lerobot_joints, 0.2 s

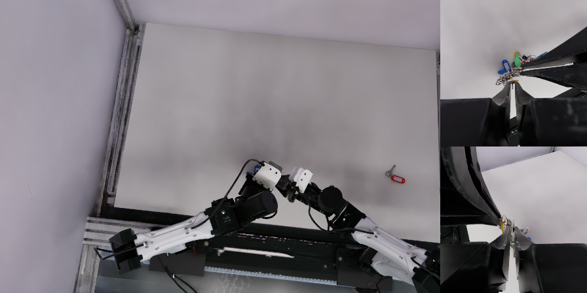R joints 54 73 35 30 -11 -1, 210 40 203, 41 90 -13, 91 -41 -1, 1. L joints -65 63 56 -37 -31 -25, 194 77 210, 73 -34 -59, -43 -90 -1, 3. Camera 11 173 1369, 23 3 -97, 11 -99 0
{"right_j1.pos": 54.3, "right_j2.pos": 72.9, "right_j3.pos": 34.5, "right_j4.pos": 30.0, "right_j5.pos": -10.6, "right_j6.pos": -0.8, "right_grip.pos": 2, "left_j1.pos": -64.6, "left_j2.pos": 62.8, "left_j3.pos": 55.6, "left_j4.pos": -37.0, "left_j5.pos": -31.4, "left_j6.pos": -25.0, "left_grip.pos": 4}

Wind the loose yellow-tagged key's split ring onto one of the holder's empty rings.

{"right_j1.pos": 54.3, "right_j2.pos": 72.9, "right_j3.pos": 34.5, "right_j4.pos": 30.1, "right_j5.pos": -10.6, "right_j6.pos": -0.8, "right_grip.pos": 0, "left_j1.pos": -64.3, "left_j2.pos": 63.2, "left_j3.pos": 55.8, "left_j4.pos": -36.9, "left_j5.pos": -31.0, "left_j6.pos": -24.8, "left_grip.pos": 0}
